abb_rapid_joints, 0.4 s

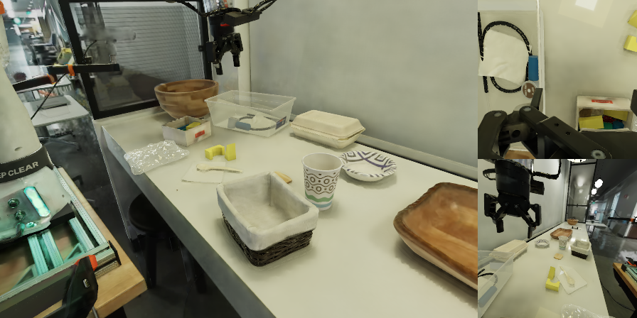R joints -13 12 18 -115 -6 134 -93, 620 48 257, 12 2 -99, -98 -18 -12, 88. Camera 18 -686 407, 58 68 -45, 74 -67 -5
MoveAbsJ [-13.0,11.7,18.2,-115.0,-5.9,133.6,-92.8], vmax, fine, tool0;
g_MoveTo 88.0;

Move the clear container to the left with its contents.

MoveAbsJ [-13.1,12.3,18.4,-113.7,-5.5,132.5,-93.3], vmax, fine, tool0;
g_MoveTo 87.7;
